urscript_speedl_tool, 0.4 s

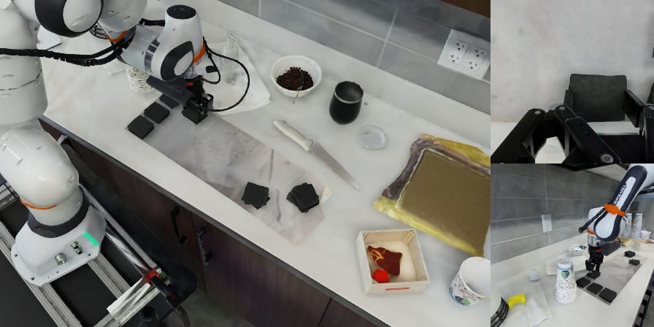R -149 1019 884, -1 100 -2, -80 0 60, 54. Camera 1043, 0 82 57, 100 0 0

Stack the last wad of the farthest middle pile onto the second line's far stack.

speedl(in_tool([0.000, 0.001, -0.003, 0.00, 0.00, 0.00]), a=5)
rq_move(215)
